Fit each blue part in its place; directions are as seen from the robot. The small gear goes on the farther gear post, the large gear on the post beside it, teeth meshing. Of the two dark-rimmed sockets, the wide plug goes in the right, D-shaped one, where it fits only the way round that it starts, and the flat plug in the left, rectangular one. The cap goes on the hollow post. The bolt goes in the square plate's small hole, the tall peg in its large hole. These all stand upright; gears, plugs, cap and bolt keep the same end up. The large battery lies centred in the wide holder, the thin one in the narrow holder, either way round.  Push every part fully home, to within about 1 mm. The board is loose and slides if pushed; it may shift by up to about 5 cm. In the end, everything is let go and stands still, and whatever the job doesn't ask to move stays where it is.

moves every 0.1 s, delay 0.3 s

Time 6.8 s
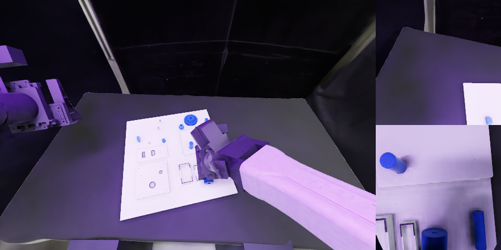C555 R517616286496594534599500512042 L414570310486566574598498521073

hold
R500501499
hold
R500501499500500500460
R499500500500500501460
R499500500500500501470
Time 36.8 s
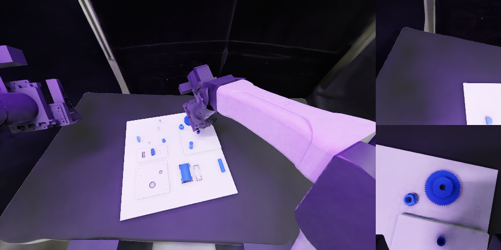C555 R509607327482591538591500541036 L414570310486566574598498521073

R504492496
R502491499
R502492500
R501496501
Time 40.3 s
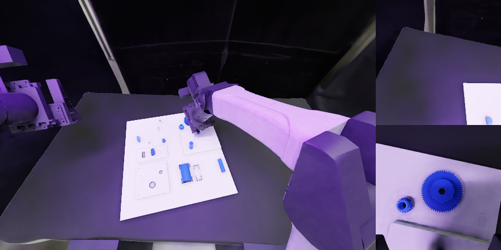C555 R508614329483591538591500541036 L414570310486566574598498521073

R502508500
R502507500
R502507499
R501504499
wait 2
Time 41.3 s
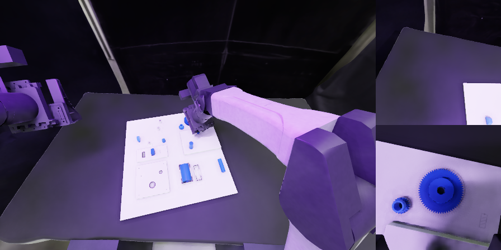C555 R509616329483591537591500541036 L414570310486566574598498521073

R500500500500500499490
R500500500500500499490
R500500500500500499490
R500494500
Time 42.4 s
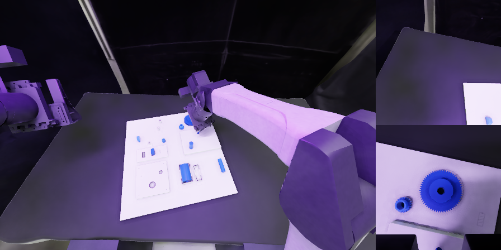C555 R509612329484592536591500541010 L414570310486566574598498521073

R478468471497490498490
R472474464497488498490
R471478462497489499490
R472479463498489500490
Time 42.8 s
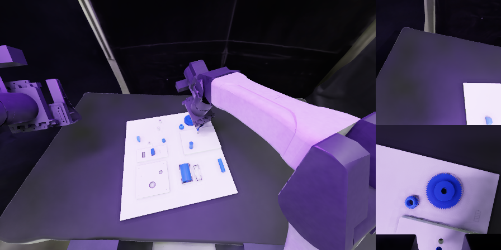C555 R505605326484593533588499547010 L414570310486566574598498521073

R470478463499489500490
R470478462500489500490
R471480463500489500490
R471481462499490500490
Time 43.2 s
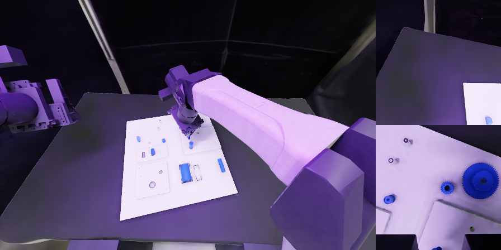C555 R496605316484595526582499557010 L414570310486566574598498521073

R472482462499490500490
R473482463499491500490
R472486464499491501490
R471489465499491501490
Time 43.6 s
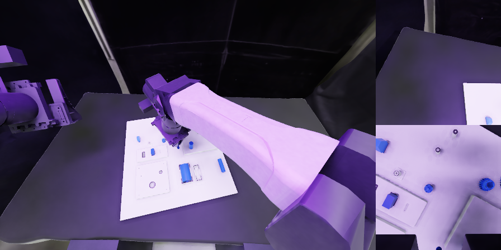C555 R487604305483596521574498567010 L414570310486566574598498521073

R471491468499491501490
R480491478499495501490
R485499486499497502490
R490508491499499501490
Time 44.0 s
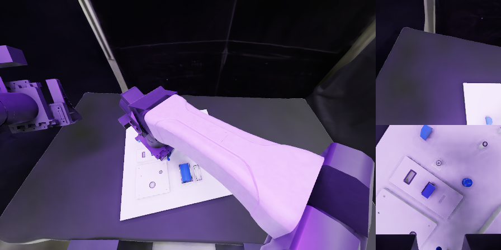C555 R479604294483597516565499576010 L414570310486566574598498521073

R491514492499499501490
R492517491
R491516491498499501490
R490510493
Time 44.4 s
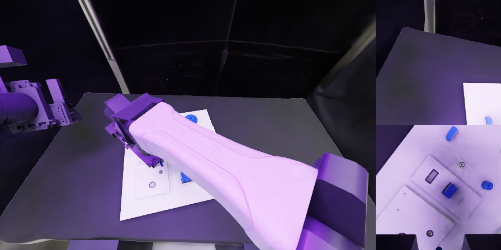C555 R476605291482597516563499578010 L414570310486566574598498521073

R490507495
R493507496
R494509495
R494509495
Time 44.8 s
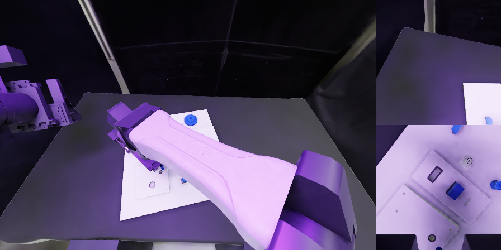C555 R475609290483597515562499579010 L414570310486566574598498521073

R493508495
R493505495
R493503495
R494501495
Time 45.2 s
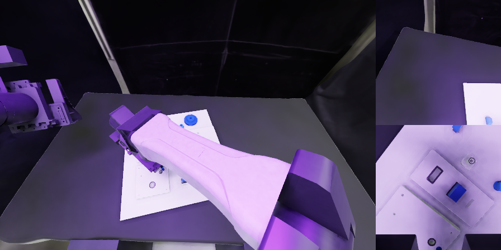C555 R475612290483598515562499579010 L414570310486566574598498521073

R494501495
R494501494
R495501494
R495501494
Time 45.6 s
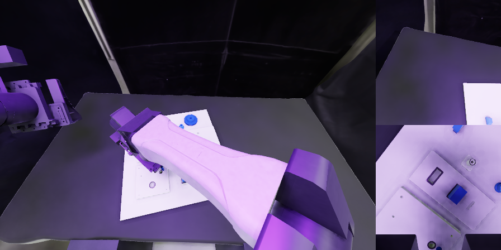C555 R475612290483597515562499579010 L414570310486566574598498521073

R497501496
R498500498
hold
hold
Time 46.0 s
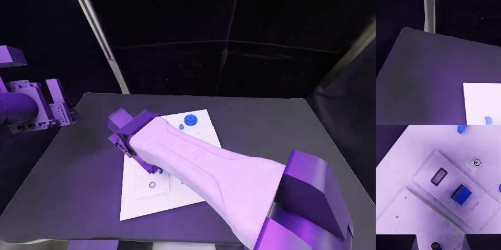C555 R474613289482597515562499579010 L414570310486566574598498521073

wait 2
R500501500
R500503498499499499490
R500504499
R500504499
R500503499
R500502499
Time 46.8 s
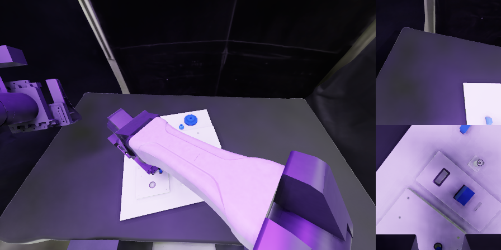C555 R473613289482597514562500578010 L414570310486566574598498521073

R500503499
R500503499500499499490
R500503500
R500503500
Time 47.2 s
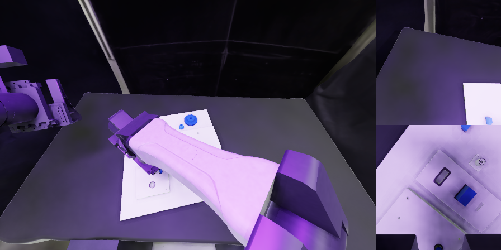C555 R473614289482597513562501578010 L414570310486566574598498521073

R499503500
R499502501
R498502501
R498503502
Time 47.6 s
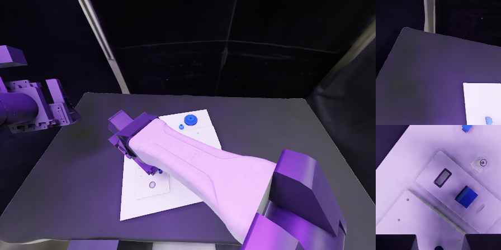C555 R473615289482597513562501579010 L414570310486566574598498521073

R498503502
R498503502
R498504501503499503490
R499504501506499506490
R500504500508499510490
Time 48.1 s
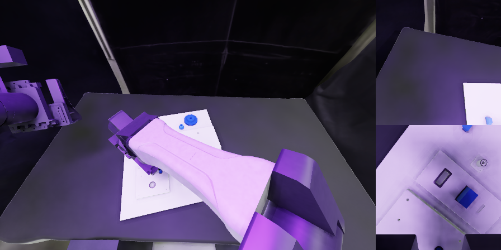C555 R473615289482598513562501579010 L414570310486566574598498521073

R500505500510499511490
R501506499509499510490
R501506499508499508490
R500500500500500500490
R500500500500500500490
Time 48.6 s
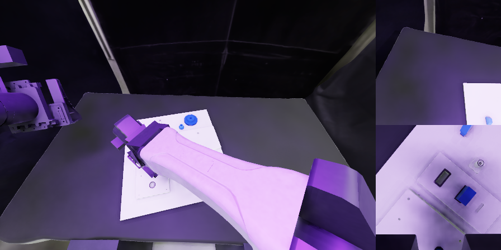C555 R474616288472594521562500579010 L414570310486566574598498521073

hold
hold
hold
R501500499500500501516
